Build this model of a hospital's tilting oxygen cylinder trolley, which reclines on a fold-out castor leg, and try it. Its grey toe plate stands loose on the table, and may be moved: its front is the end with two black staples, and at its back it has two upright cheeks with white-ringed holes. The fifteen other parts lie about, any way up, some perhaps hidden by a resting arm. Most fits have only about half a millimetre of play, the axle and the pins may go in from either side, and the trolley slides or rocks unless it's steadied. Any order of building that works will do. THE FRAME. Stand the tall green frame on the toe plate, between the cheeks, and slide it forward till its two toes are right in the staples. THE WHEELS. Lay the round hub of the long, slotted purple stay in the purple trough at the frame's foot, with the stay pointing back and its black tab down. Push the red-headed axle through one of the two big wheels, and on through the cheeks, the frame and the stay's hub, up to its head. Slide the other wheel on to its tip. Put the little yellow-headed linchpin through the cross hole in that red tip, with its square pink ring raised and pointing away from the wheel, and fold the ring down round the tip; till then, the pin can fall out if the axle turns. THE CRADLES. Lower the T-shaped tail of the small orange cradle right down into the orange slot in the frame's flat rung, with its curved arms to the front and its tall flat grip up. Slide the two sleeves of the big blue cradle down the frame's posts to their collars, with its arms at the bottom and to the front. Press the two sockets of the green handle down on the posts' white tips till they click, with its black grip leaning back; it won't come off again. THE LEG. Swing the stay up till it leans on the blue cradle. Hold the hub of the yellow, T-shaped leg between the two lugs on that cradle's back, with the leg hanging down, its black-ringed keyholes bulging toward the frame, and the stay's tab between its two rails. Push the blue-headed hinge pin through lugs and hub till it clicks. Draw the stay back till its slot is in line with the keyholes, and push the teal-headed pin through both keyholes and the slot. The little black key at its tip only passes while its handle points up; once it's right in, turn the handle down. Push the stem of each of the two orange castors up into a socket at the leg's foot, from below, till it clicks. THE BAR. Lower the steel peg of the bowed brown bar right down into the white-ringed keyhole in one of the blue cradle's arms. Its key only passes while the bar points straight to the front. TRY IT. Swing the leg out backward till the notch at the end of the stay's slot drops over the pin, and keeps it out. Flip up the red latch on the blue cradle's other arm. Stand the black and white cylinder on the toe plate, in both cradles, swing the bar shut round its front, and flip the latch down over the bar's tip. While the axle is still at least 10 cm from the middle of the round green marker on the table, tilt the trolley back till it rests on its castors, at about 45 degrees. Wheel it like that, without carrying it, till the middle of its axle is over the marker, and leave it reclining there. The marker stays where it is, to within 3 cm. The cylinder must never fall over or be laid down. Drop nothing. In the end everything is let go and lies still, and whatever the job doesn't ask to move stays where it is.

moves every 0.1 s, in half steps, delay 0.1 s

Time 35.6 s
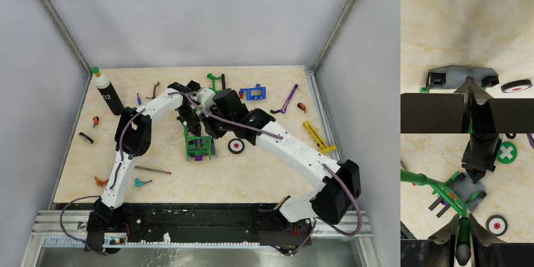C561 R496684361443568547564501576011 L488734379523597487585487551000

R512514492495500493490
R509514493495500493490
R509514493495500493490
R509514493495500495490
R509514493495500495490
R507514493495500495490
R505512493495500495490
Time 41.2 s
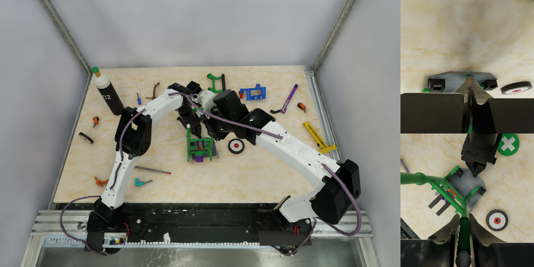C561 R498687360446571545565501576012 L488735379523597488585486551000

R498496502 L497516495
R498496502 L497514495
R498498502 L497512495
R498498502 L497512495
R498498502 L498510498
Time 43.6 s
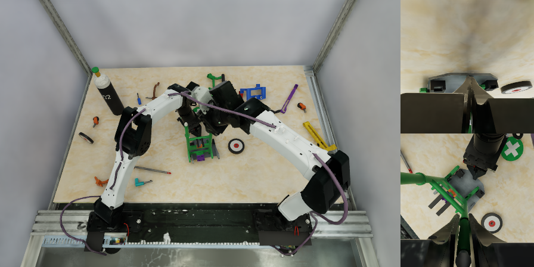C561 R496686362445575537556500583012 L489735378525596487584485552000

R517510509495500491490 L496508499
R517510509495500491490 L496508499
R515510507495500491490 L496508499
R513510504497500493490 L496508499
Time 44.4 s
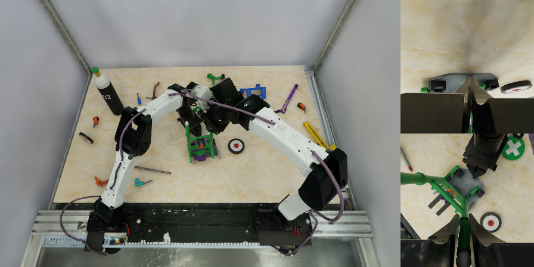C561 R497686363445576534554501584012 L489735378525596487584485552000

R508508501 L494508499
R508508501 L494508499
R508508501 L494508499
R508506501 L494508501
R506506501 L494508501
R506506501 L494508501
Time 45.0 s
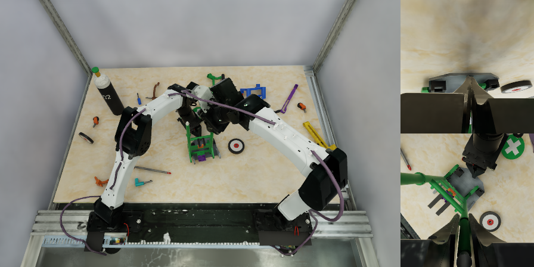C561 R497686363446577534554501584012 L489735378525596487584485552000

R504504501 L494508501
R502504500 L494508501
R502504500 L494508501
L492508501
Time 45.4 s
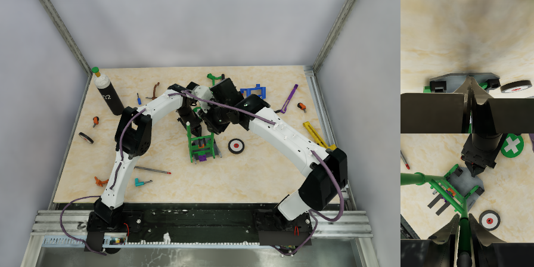C561 R498686363447577535555500584012 L489735378526596487584485552000

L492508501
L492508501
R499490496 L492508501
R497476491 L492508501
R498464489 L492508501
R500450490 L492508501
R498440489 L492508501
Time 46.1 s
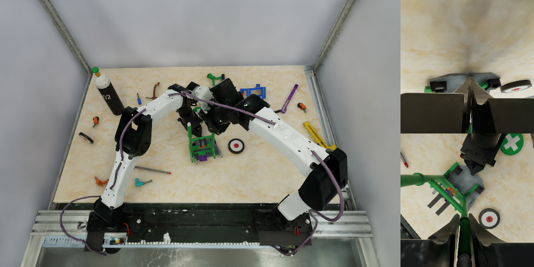C561 R499686362449579534555500583012 L489735378526596487584484552000

R495434493 L492508501
R493436493503500507490 L490508500
R489434492503496509490 L489508502501500506500
R490446488501492508490 L489508502501500506500
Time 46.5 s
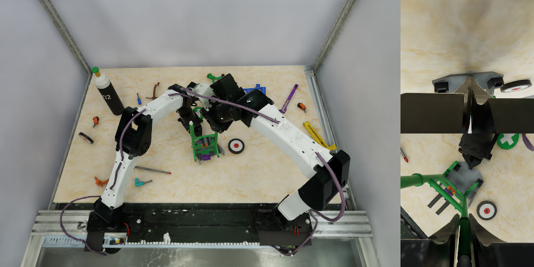C561 R502681362454581536557496582012 L490735378526596486584484552000

R482452485500486514490 L489508502501500506500
R482460485499484516490 L489508502501500506500
R484466485499484516490 L489508502501500506500
R487466482499484516490 L489508502501500506500
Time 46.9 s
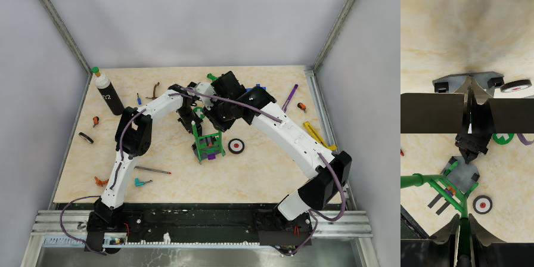C561 R504679361455583535554494584011 L490735378526596486584484552000

R491464480499484516490 L491508503503500507500
R493464483499486516490 L491508503503500507500
R492464485499488516490 L489508502501500506500
R490464484499492516490 L489508502501500506500
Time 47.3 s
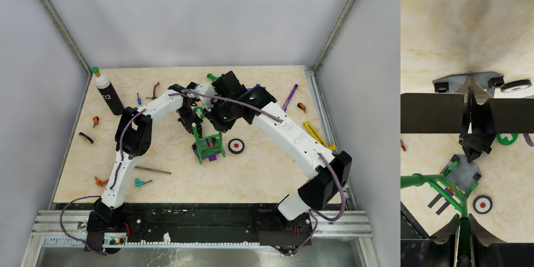C561 R504679360454583532550495586011 L490735378526596486584484552000

R490464484499492516490 L489508502501500506500
R490464484499494516490 L489508502501500506500
R490464484499494516490 L489508502501500506500
R488464486501496516490 L489508502501500506500
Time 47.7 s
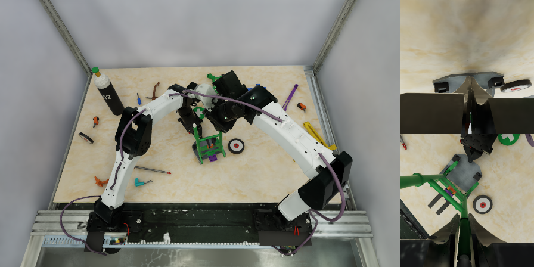C561 R505679359453583531549496587011 L490735378526596486584484552000

R485468491502496514490 L491508503503500507500
R482474497502496512490 L491508505503500507500
R479482503502498512490 L489508502503500507500
R477490504500496510490 L489508502501500506500
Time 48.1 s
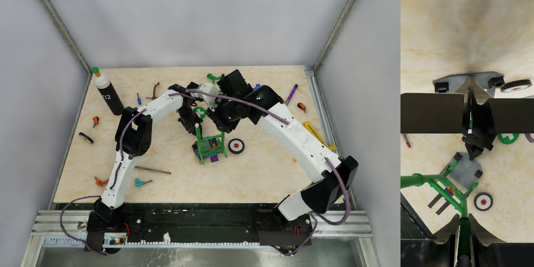C561 R506676358452582532549496587011 L490735378526596486584484552000

R479494503500498510490 L489508502501500506500
R481494505501498508490 L489508502501500506500
R485496508503500507490 L489508502501500506500
R489498506 L489508502501500506500
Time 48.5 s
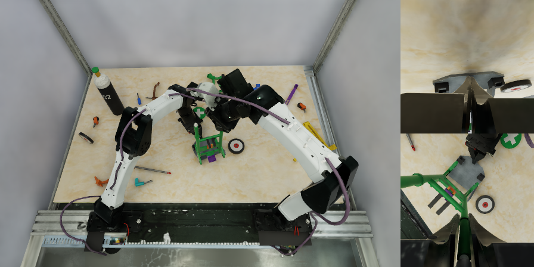C561 R504675358449580530548497588011 L490735378526596486584484552000

R493500505 L489508502501500506500
R497502504 L489508502501500506500
R502504500 L489508504503500507500
R502506500 L491508505503500507500
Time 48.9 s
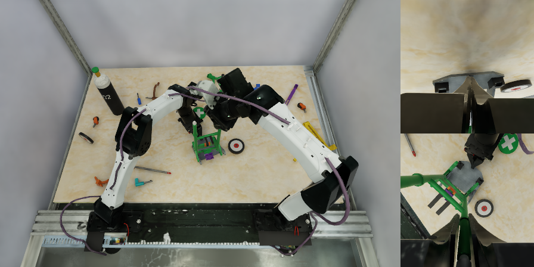C561 R503674359447579532549497587011 L490735378526596486584484552000

R502506498 L489508504503500507500
R502506498 L489508502501500506500
R504506501 L489508502501500506500
R502506498 L489508502501500506500
R502506500 L489508502501500506500
R502506498 L489508502501500506500
R504506499 L489508502503500507500
R506504503496494497490 L489508502503500507500
R509502506496486497490 L489508502501500506500
R513502506495480495490 L489508502501500506500
R515502507493474495490 L489508502501500506500
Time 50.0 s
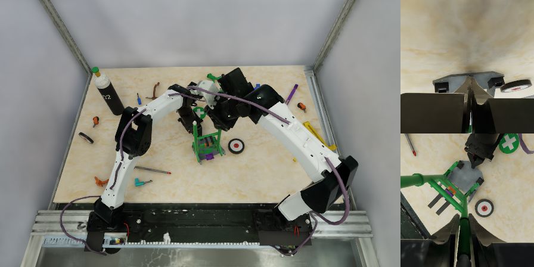C561 R504675359447579531548498588011 L490735378526596486584484552000

R510498502492476497490 L489508502501500506500
R503498494494480497490 L489508502501500506500
R498498488496486499490 L489508502501500506500
R496496487496488499490 L489508502503500507500
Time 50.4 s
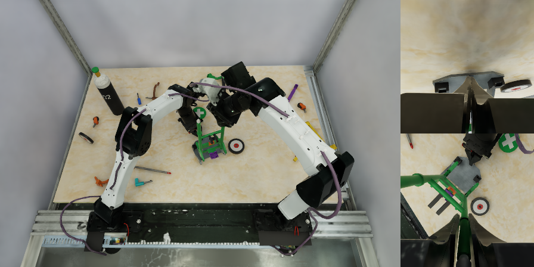C561 R506675362447581526542498591011 L490735378526596486584484552000

R497496491496492501490 L489508504503500507500
R497496491496492501490 L489508504503500507500
R497496493498494502490 L489508502501500506500
R497500495 L489508502501500506500
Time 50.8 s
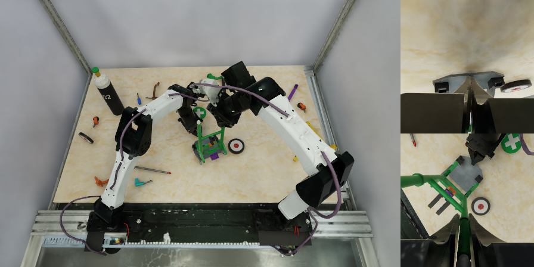C561 R506674360446581524539499592011 L490735378526596486584484552000

L489508502501500506500
L489508502501500506500
L489508502501500506500
L489508502501500506500
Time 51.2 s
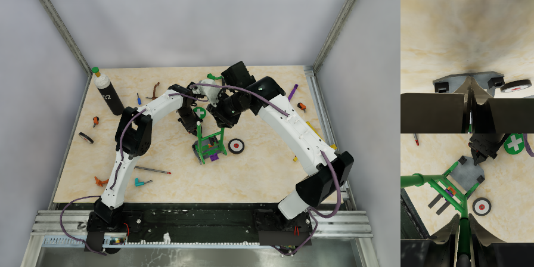C561 R506675360446581522538500593011 L490735378526596486584484552000

L489508502501500506500
L491508503503500507500
R502502502 L491508505503500507500
R501506506 L489508504503500507500
R501508504 L489508502501500506500
R499512504 L489508502501500506500
R499516504 L489508502501500506500
R499520504 L489508502501500506500
R499522504 L489508502501500506500
R499520504 L489508502501500506500
R499514504 L489508502503500507500
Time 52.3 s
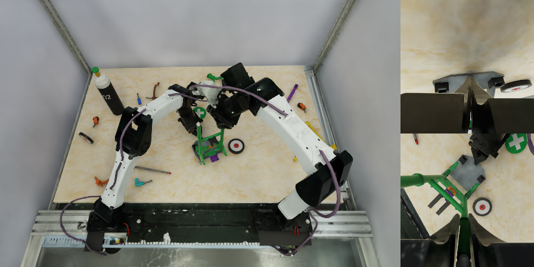C561 R505677360446581522538500593011 L490735378526596486584484552000

R500510502 L491508505503500507500
R500508502 L489508502501500506500
R500506500 L489508502501500506500
R500506500 L489508502501500506500
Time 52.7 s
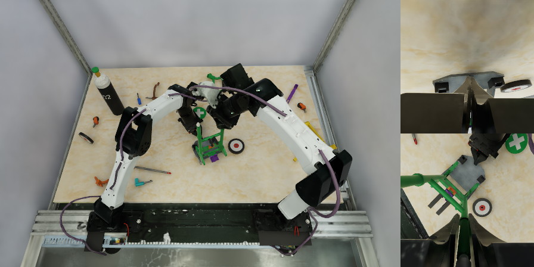C561 R505677360446581522538500593011 L490735378526596486584484552000

R500506500 L489508502501500506500
L489508502501500506500
L489508502503500507500
R502492500 L489508504503500507500
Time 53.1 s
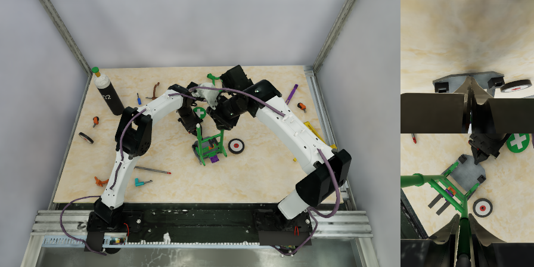C561 R505679361446582521538501593011 L490735378526596486584484552000

R502492500 L489508504503500507500
R502492498 L489508502501500506500
R502494498 L489508502501500506500
L489508502501500506500
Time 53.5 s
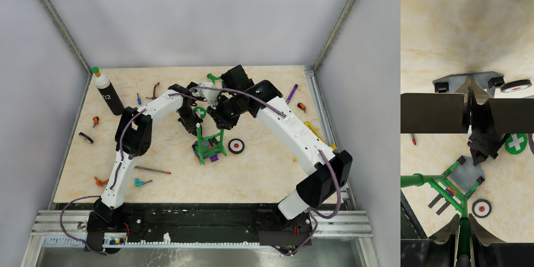C561 R505678361446581523538500593011 L490735378526596486584484552000

L489508502501500506500
L489508502501500506500
L489508502501500506500
R498510498 L489508502501500506500
R499518496 L489508502503500507500
R499526496 L491508505503500507500
R498526498 L489508502503500507500
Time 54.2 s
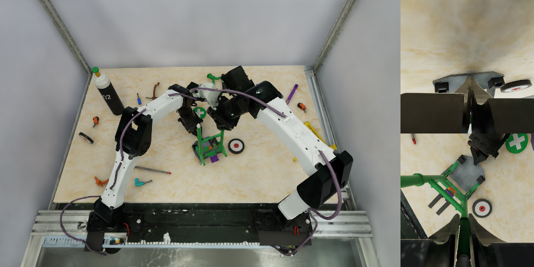C561 R506681360446582522538501593011 L490735378526596486584484552000

R498512502 L489508502501500506500
R497508506 L489508502501500506500
R495506505506500503490 L489508502501500506500
R497510506 L489508502501500506500
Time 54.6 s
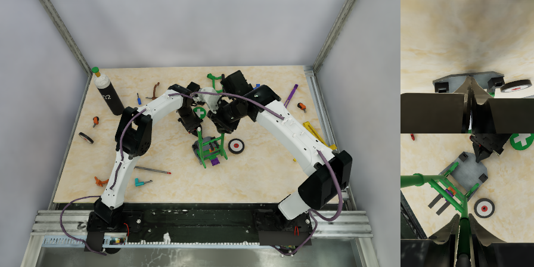C561 R506684360446582522538501593011 L490735378526596486584484552000

R497514504 L489508502501500506500
R497514506 L489508502501500506500
R495514505 L489508502501500506500
R497506506 L489508502503500507500
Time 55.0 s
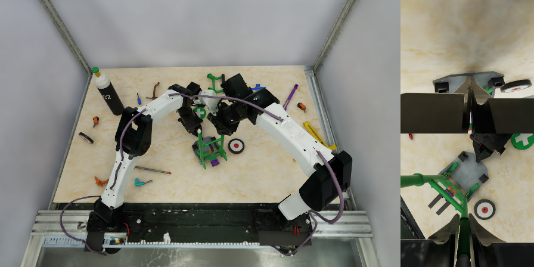C561 R506687360446582521538501593011 L490735378526596486584484552000

R497500506 L491508505503500507500
R497498504 L491508503503500507500
R497498504 L489508502501500506500
R497498504 L489508502501500506500
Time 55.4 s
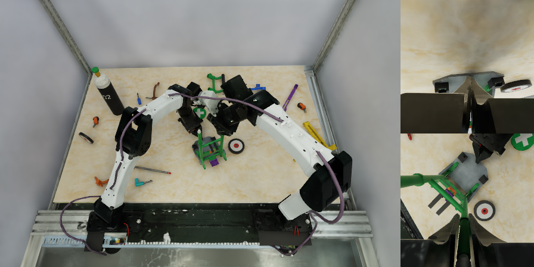C561 R506687360446581522538500593011 L490735378526596486584484552000

R497498504 L489508502501500506500
L489508502501500506500
L489508502501500506500
L489508502501500506500
L489508504503500507500
L489508504503500507500
L489508504503500507500
L489508502501500506500
L489508502501500506500
R499502506 L489508502501500506500
R496504510 L489508502501500506500
R496504513 L489508502501500506500
R493506517 L489508502501500506500
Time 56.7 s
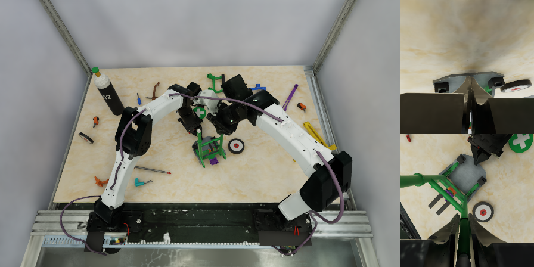C561 R505687361445580523538499593011 L490735378526596486584484552000

R490506521 L489508502501500506500
R489506527 L491508503503500507500
R487502530 L491508505503500507500
R487500530500498500490 L489508504503500507500
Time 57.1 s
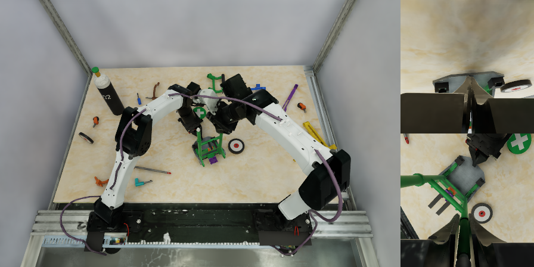C561 R505687362445580524538499592011 L490735378526596486584484552000

R490500523 L489508502501500506500
R493500517 L489508502501500506500
R496500513 L489508502501500506500
R496500513 L489508502501500506500
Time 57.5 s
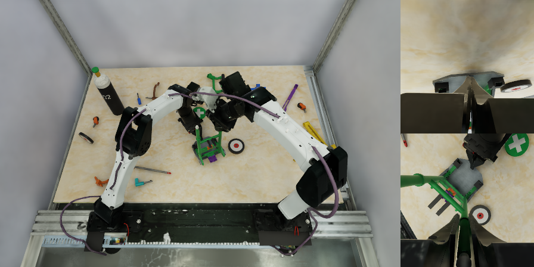C561 R504687364445580523538499592011 L490735378526596486584484552000

R496500513 L489508502501500506500
R494500513 L489508502501500506500
R494500511 L489508502501500506500
R497500506 L491508505503500507500
L491508505503500507500
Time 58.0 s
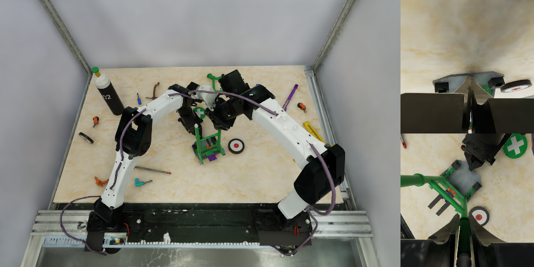C561 R503687365445580523538499593011 L490735378526596486584484552000

L491508505503500507500
L489508502501500506500
L489508502501500506500
L489508502501500506500
L489508502501500506500
R500502500 L491488507502500502500
R500502498 L490470511500500500500
L487456514
L487442514
L480428523513506496500
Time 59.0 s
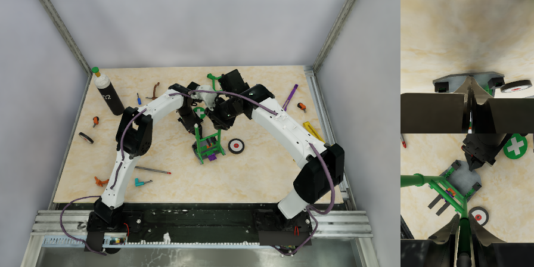C561 R503687366445580523537499593011 L489735378524596485585487551000

L475416530523510494500
L471394542537518488500
L465374553551522486500
L466352559560526482500
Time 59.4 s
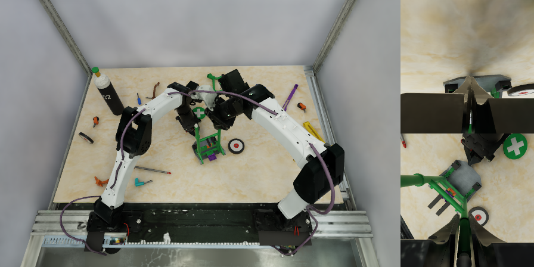C561 R503687366445580523537499593011 L484735379519597487588489546000

L485356554553520476500
L490354559557522475500
L488360559559526477500
L480360558562530478500
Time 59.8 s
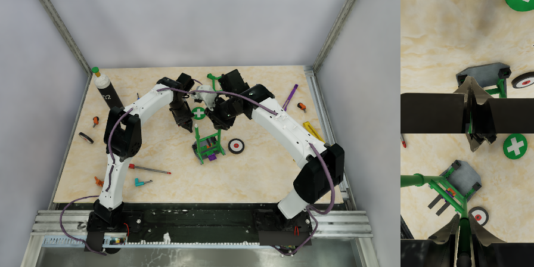C561 R503687366445580523537499593011 L478725384520598504592480533000

L475346565567532477500
L488358557557524477500
L488354559559524477500
L489356555561528478500
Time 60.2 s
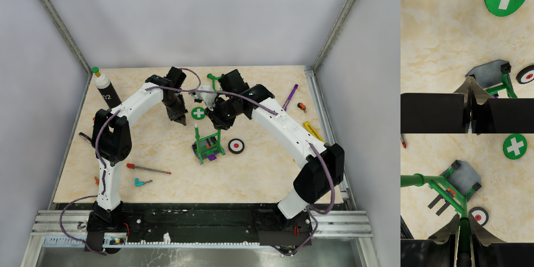C561 R503687366445580523537499593011 L473717389523595518594473519000

L481352554564532478500
R502502498 L488360547557524477500
L489348553563526476500
L489346553565530476500
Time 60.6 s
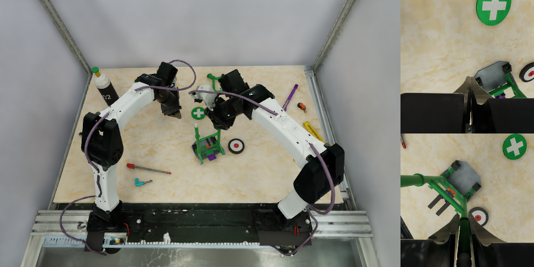C561 R503687366444580523537499593011 L469710393528591531595470504000

L495364542554526479500
L490352547561528478500
L490342547565530476500
L498354536557528477500
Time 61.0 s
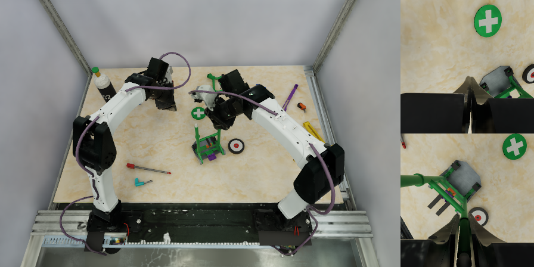C561 R503687366444580523537499593011 L464704398532585543595469491000

L495342540561530476500
L507356532553526476500
L501350531557530477500
L497348530558530479500
